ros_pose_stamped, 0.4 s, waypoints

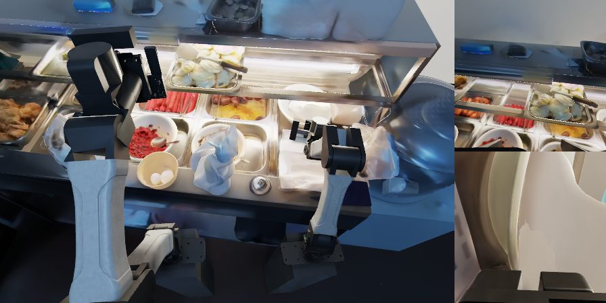R 505 -403 7, 85 -39 -36, 36 -7 93, 0. L 286 225 472, 98 0 -21, 0 -100 2, 74. Camera -164 47 842, 55 -1 -83, -4 -100 -2
right_pose: {position: {x: 0.5053, y: -0.4026, z: 0.0072}, orientation: {x: 0.674, y: 0.474, z: 0.286, w: 0.489}}
right_gripper: {position: 0.0000}
left_pose: {position: {x: 0.2855, y: 0.2245, z: 0.4719}, orientation: {x: 0.777, y: 0.008, z: 0.629, w: 0.009}}
left_gripper: {position: 0.0740}

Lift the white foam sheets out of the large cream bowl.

right_pose: {position: {x: 0.5073, y: -0.4115, z: 0.0284}, orientation: {x: 0.677, y: 0.451, z: 0.294, w: 0.502}}
left_pose: {position: {x: 0.2854, y: 0.2245, z: 0.4720}, orientation: {x: 0.777, y: 0.007, z: 0.630, w: 0.009}}
